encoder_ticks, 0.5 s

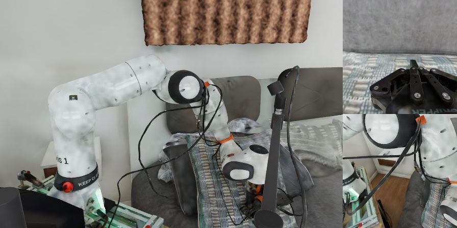R joints -35 70 -12 -87 33 159 -110, 435 -487 68, 6 -6 -100, -67 74 -8, 0. Camera -457 -546 830, 84 43 -33, 45 -89 0
1648,2843,1915,1060,2421,3858,792,0

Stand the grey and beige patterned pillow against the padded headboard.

1664,2842,1915,1058,2419,3861,809,0
